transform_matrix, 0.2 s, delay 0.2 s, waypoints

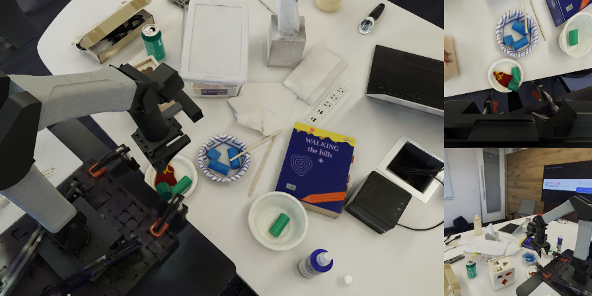R 235 -8 196, 4 -18 -98, -23 -96 17, 55. Camera 86 -343 932, 34 29 -89, 65 -76 0
matrix: 0.971 -0.234 0.045 0.235 -0.222 -0.957 -0.185 -0.008 0.086 0.169 -0.982 0.196; gripper: 0.055

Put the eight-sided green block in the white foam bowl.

matrix: 0.873 -0.459 -0.167 0.251 -0.488 -0.820 -0.300 -0.002 0.001 0.343 -0.939 0.120; gripper: 0.054
